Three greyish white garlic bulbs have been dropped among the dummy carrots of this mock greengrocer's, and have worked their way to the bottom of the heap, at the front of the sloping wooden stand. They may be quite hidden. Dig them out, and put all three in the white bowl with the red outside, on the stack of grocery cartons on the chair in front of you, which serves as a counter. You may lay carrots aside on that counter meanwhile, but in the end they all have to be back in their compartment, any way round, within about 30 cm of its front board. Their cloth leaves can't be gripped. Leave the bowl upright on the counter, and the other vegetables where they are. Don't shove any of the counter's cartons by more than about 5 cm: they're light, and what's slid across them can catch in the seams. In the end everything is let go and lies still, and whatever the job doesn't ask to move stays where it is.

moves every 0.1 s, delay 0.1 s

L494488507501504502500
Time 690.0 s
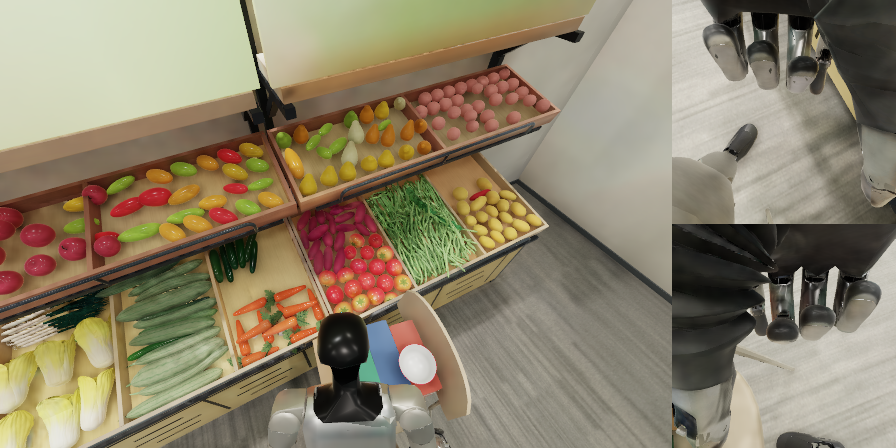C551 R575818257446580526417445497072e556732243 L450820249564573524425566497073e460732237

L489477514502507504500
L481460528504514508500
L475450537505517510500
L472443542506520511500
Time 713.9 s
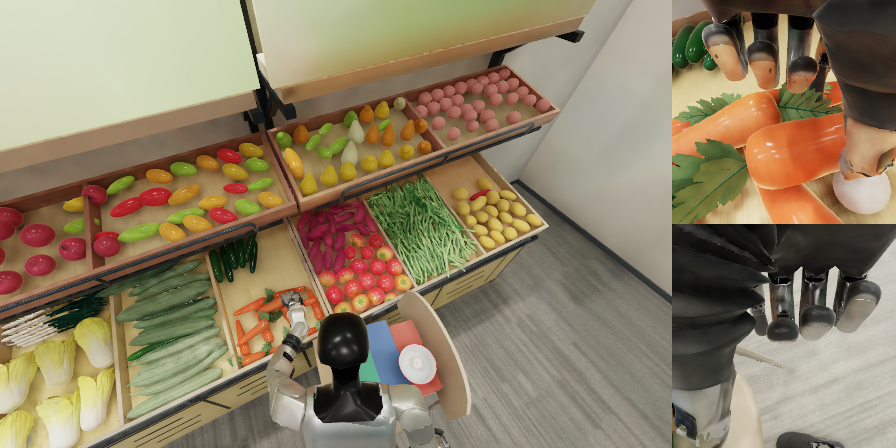C551 R575818257446580526417445497072e556732243 L452778362490599495462500593051e455730295

L502509499
L504503500499501498460
L505502500499501498460
L505502499499501498461
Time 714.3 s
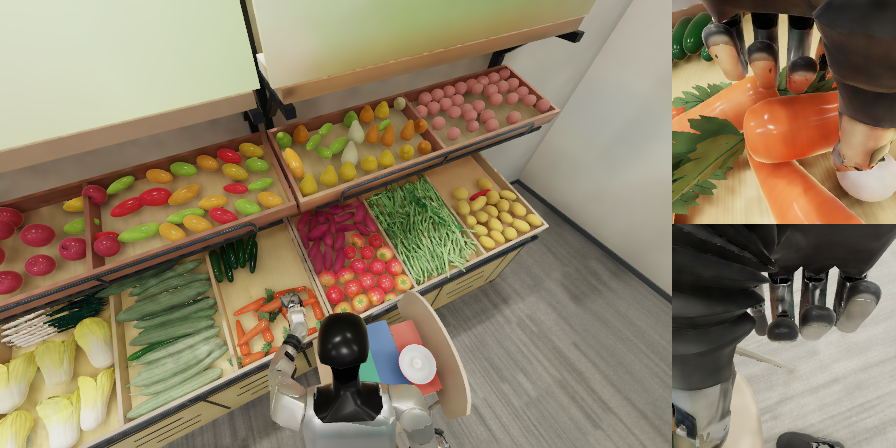C551 R575818257446580526417445497072e556732243 L451781361490599495462501593043e456731295

L504502499499501499461
L504502499500501499461
L504493499
L504484500
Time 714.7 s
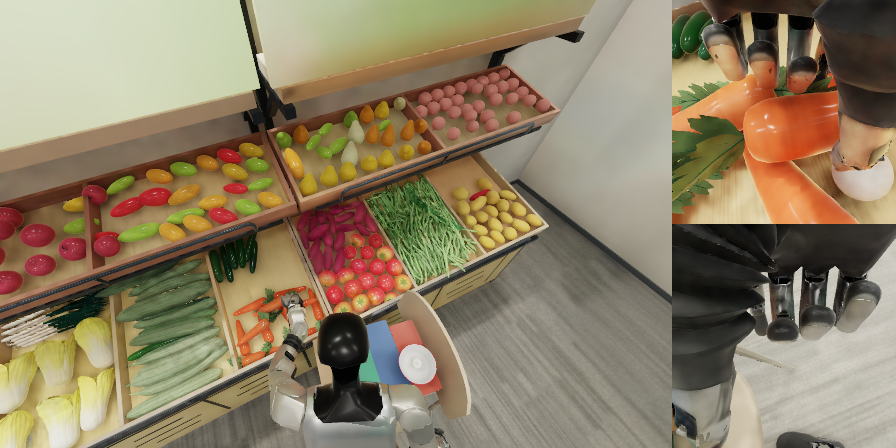C551 R575818257446580526417445497072e556732243 L452781361491600495462502593043e456731295

L502473500
L501467501
L501470501
L499476500
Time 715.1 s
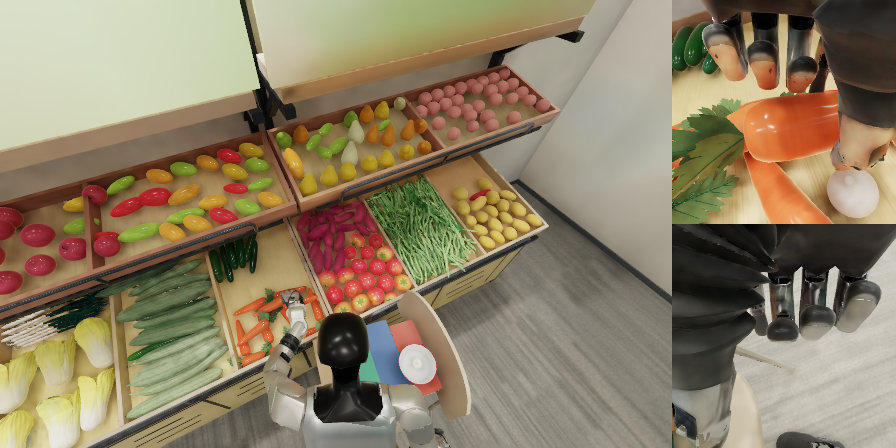C551 R575818257446580526417445497072e556732243 L453772361492600494463503593043e452729295

L498485501
L497491501
L497496501
L497496502
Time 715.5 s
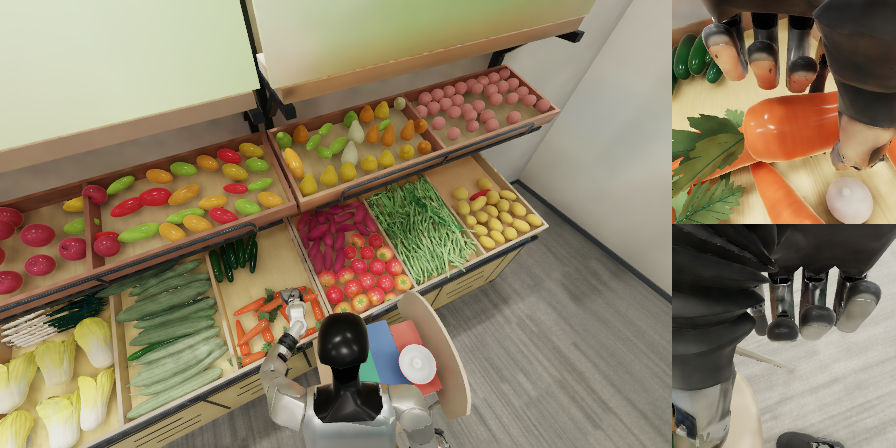C551 R575818257446580526417445497072e556732243 L454768361493600494464503593043e450728295

L496497501
L496497501
L497498501
L498499501
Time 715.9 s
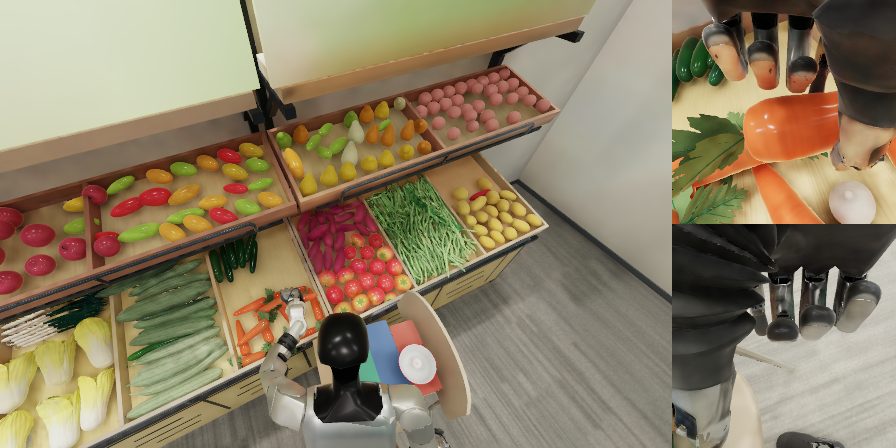C551 R575818257446580526417445497072e556732243 L454768361492600495463502593043e450728295

hold
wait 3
L493497489498498500490
L487494478496495500490
L478491461493492499490
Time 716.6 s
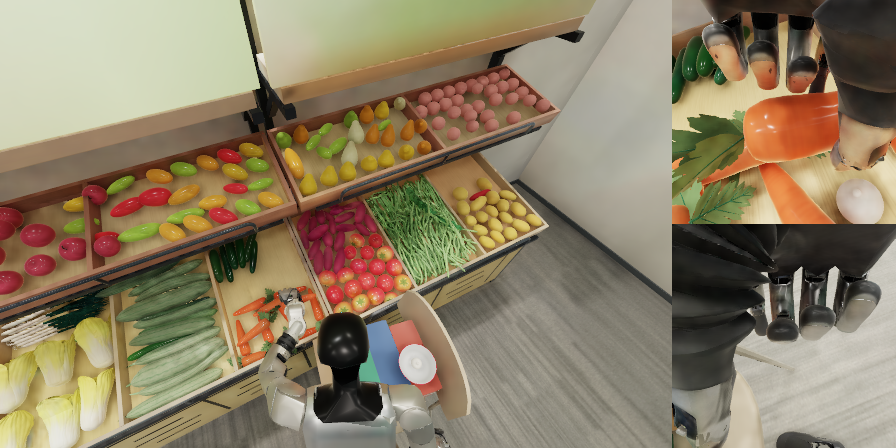C551 R575818257446580526417445497072e556732243 L451767359491599493461503592043e448728293

L475489451491490498490
L471496445491489497490
L472503445491488496490
L481522460494491497490
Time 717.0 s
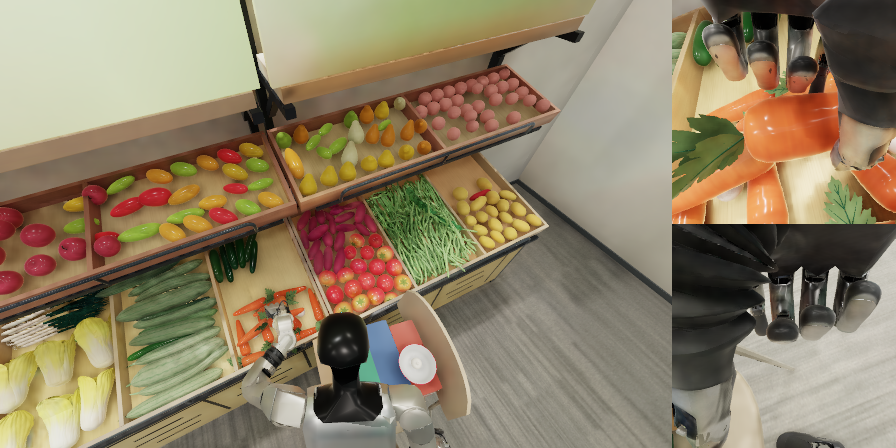C551 R575818257446580526417445497072e556732243 L441766341493598480451514586043e439727284

L489536477497494497490
L496540490498498498490
L496537494
L498528496
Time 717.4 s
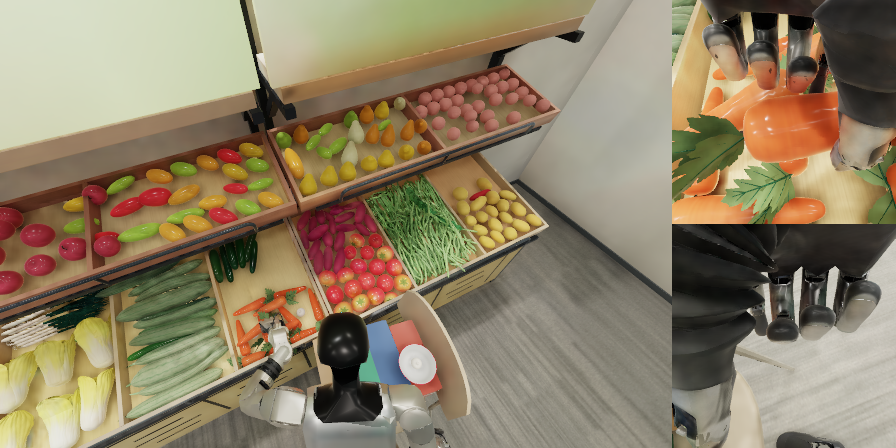C551 R575818257446580526417445497072e556732243 L437777333497597477446518582043e439729277

L499524496
L500515496499500499514
L500509496499499499514
L500507496499500500511
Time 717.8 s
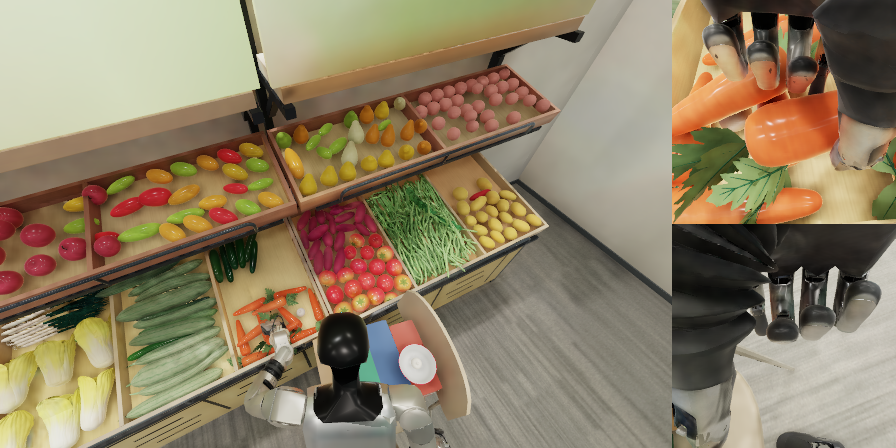C551 R575818257446580526417445497072e556732243 L437782333497597477445518582045e442732277

L501505495
L501505496
L501504496
L501504496
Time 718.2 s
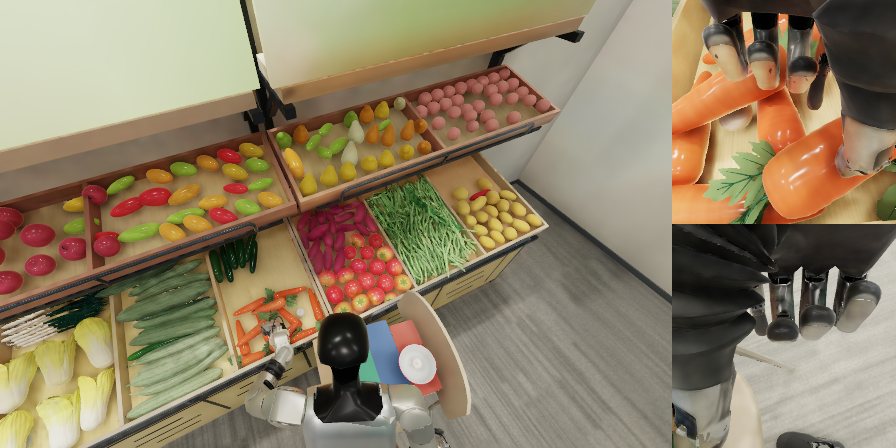C551 R575818257446580526417445497072e556732243 L437783333496597477445517582048e442732277

L502503497
L501502498
L501501499
hold
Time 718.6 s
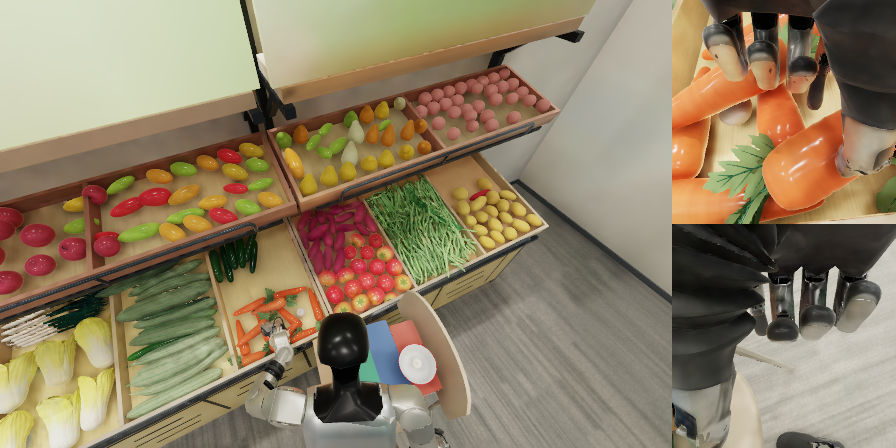C551 R575818257446580526417445497072e556732243 L437784333497597476445519582048e442732276

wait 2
L500488501
L501475502
L502457507
L503447510
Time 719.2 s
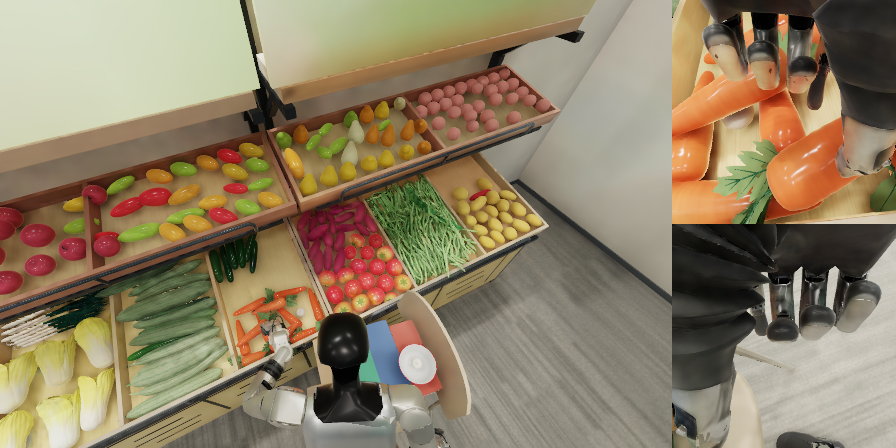C551 R575818257446580526417445497072e556732243 L438779333498597474446520581048e440730277

L515456522507507500500
L523469531514514499500
L531492538518520499500
L533504543520523499500
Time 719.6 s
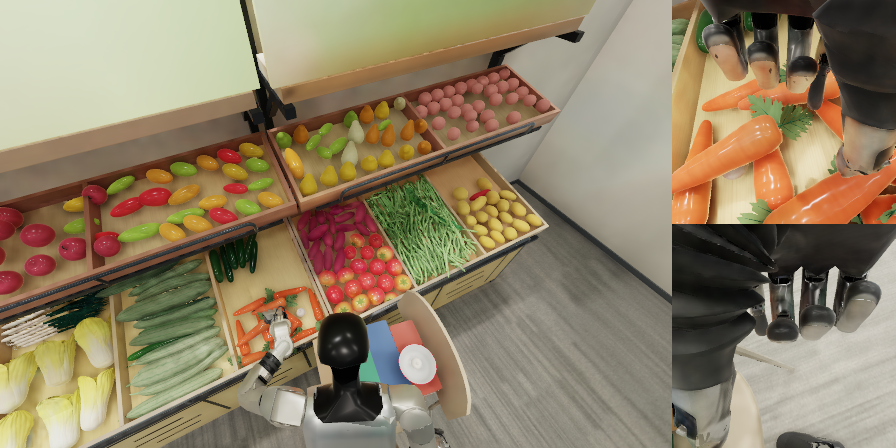C551 R575818257446580526417445497072e556732243 L443766341496599484454512588048e438727280

L531518542519522498505
L527525538517521499505
L521524529514517499500
L515519522511513499500
